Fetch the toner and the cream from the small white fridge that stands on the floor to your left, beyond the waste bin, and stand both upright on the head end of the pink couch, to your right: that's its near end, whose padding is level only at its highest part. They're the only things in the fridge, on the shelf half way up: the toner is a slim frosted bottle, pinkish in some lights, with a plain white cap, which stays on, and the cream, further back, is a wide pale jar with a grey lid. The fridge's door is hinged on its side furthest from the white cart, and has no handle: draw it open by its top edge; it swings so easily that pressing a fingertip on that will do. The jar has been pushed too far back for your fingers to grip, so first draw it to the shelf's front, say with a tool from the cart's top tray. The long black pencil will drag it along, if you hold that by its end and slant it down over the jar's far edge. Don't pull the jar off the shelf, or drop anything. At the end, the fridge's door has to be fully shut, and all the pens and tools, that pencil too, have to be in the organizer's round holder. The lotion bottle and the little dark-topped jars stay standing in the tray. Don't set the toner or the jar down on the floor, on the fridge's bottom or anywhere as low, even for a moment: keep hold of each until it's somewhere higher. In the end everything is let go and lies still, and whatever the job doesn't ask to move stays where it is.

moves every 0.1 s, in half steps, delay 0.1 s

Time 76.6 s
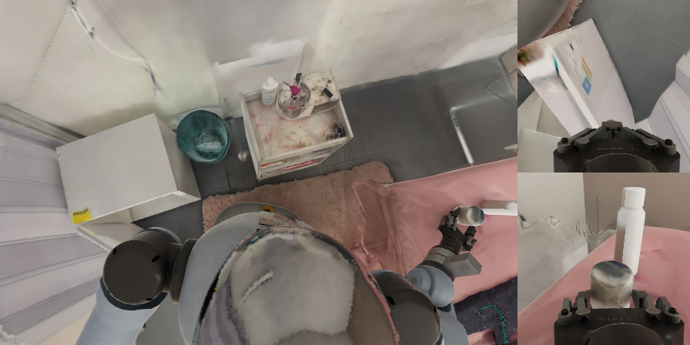C581 R661701257570543557564499423057e589625136 L374790191478593529422501438000e413632161

R499506498 L496512493
R499506498 L493500492
R499506498 L493498495
R499506498 L494498497
R499506498 L496500498
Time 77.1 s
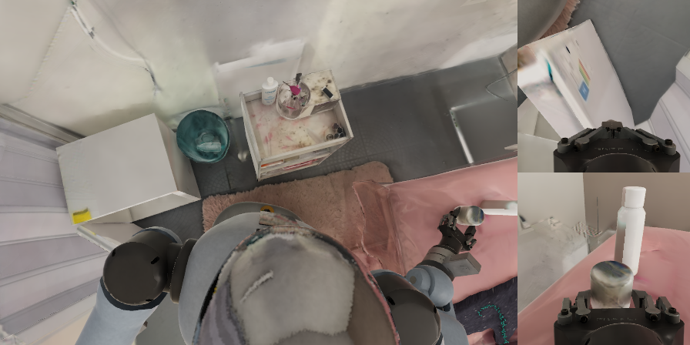C581 R661701257570543557564499423057e589625136 L374793191478593529421500438000e412635162

R499504498 L496500498
R499504498
R499504498
R499504498
R499504498
R499504498
R499504498
R499504498500500500525 L513500523500504500500
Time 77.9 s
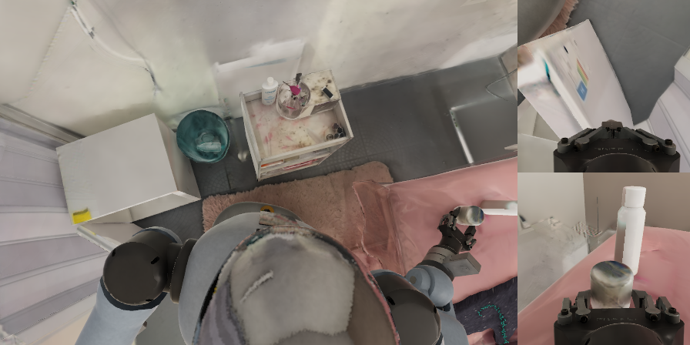C581 R661701257570543557564499423057e589625136 L374793190477593529422500438000e412635162

R499504498500500500525 L526500545500506500500
R501502497500500500522 L543500577500510500500
R502494503502498499508 L548500590500510500500
R502494503 L548498606503512498500
R502496499 L547498616505512497500
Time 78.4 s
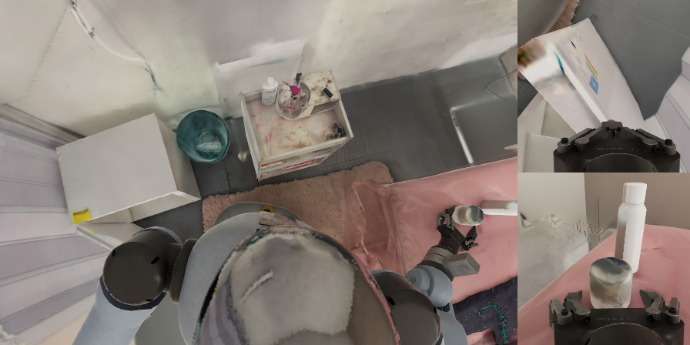C581 R661702257569543558564499424080e588624136 L380793203477593528418498443000e410635164

R482484485 L535500616503512498500e464514530
R464472470 L529500612502512499500e460518534
R452454472503498498500 L523498613502512499500
R451442479506494494500 L520498613502510496500
R461424504512488489500 L510498607502510499500
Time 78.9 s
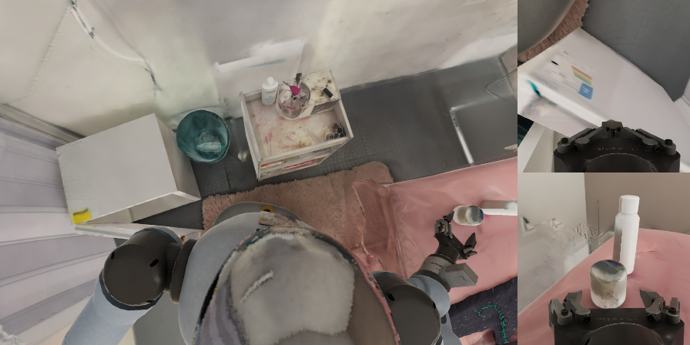C581 R654696252570541559565499424081e581617133 L386793230481593531413499451000e402639170

R472414523515484482500 L502498600503510501500
R479424528515486482500 L500498585502508499500
R484442521512488489500 L495498569e472516536
R491468512506494494500 L493500557502504499500e475512533
R498488504e487504498 L496500550502506499500
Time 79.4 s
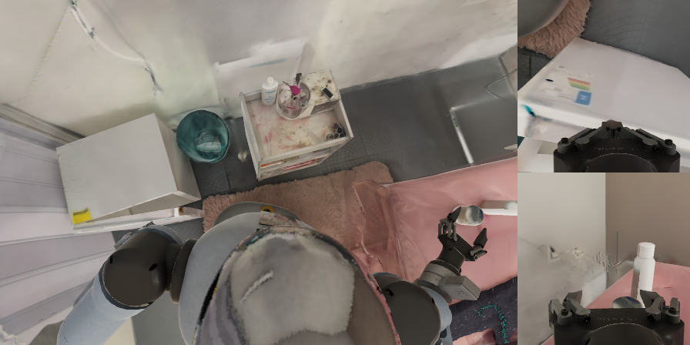C581 R648679256566526570573499431081e573610131 L385793250483593533410499456000e396644179

Re490508499 L496502541
L494500538500504500500
L492500530
L492500527
L496500521500502500500
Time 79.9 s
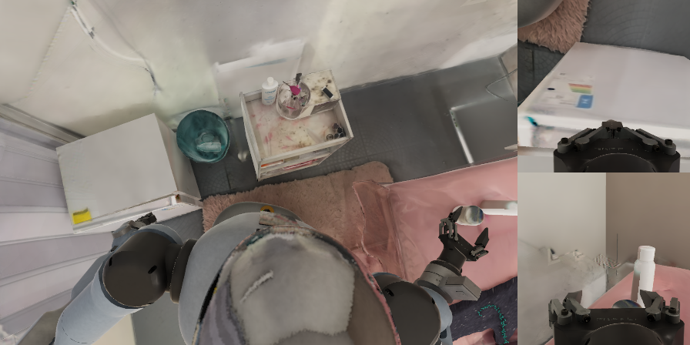C581 R648678256567525570573499431081e572610131 L383793259485593533409500459000e393647183

L495500519
L496500514
L500500509
L508486486
L516476463
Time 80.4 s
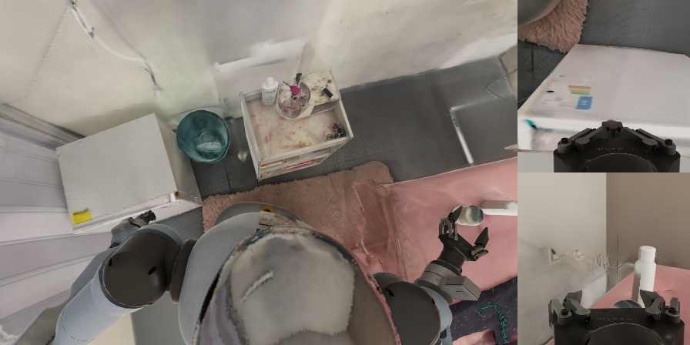C581 R648678256567525570573499431081e572611131 L383793261485593533408499460000e392646184

L521444444
L523416443e488402470
L519416464e486406480
L518432476
L510462490
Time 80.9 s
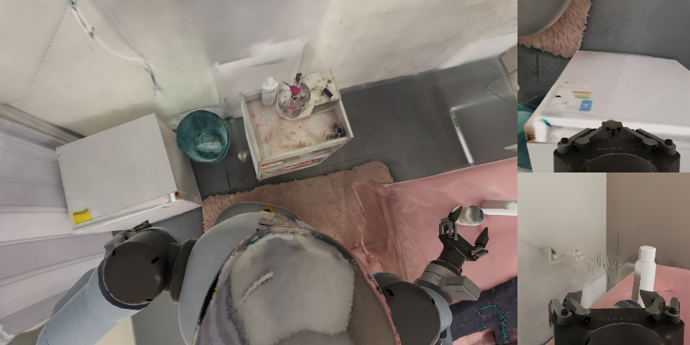C581 R648678256567525570573499431081e572611131 L386777250485593533408499460000e391631178

L506488494
hold
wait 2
L503500501500500500540
L503500501500500500540
L502500499500500500540
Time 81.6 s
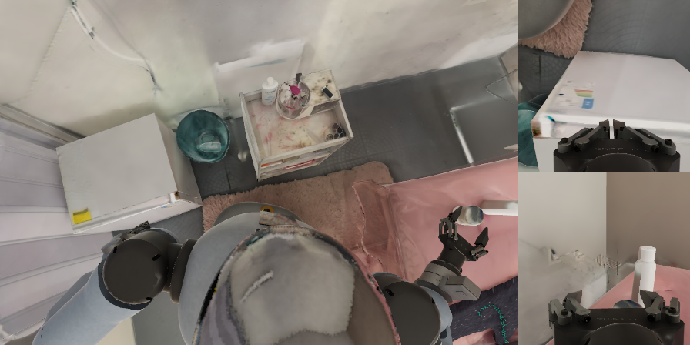C581 R648678256567525570573499431081e572611131 L387774249485593533408499460017e391626177

L502500499500500500540
L500500500500500500533
L500500500500502500522
L500500500500502500508
hold
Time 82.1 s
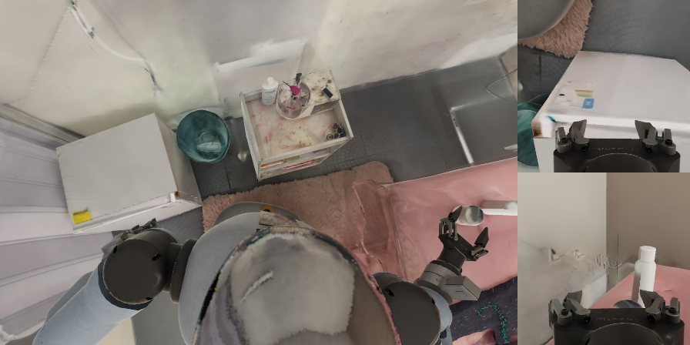C581 R648678256567525570573499431081e572611131 L387774249485593534408499460071e391626177

hold
hold
hold
hold
hold
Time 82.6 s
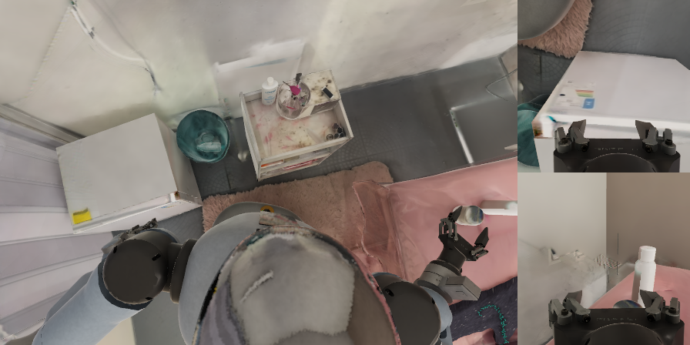C581 R648678256567525570573499431081e572611131 L387774249485593534408500461071e391626177

hold
hold
hold
hold
hold
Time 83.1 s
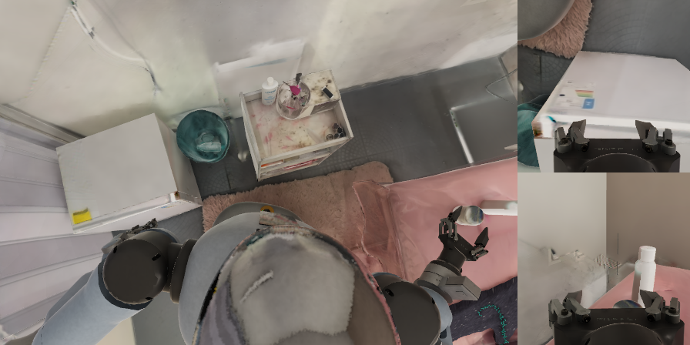C581 R648678256567525570573499431081e572611131 L387774249485593534408499461071e391626177

hold
hold
hold
hold
hold
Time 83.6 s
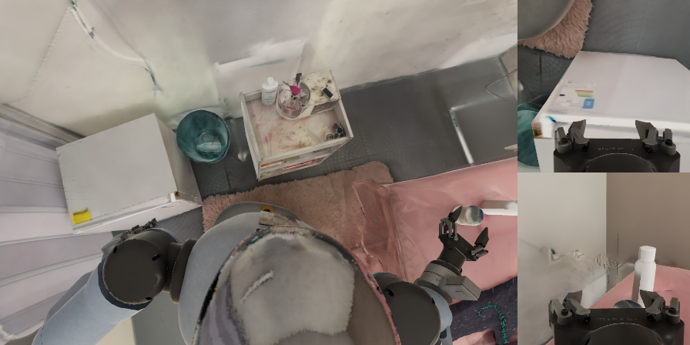C581 R648678256567525570573499431081e572611131 L387774249485593534408499461071e391626177

done
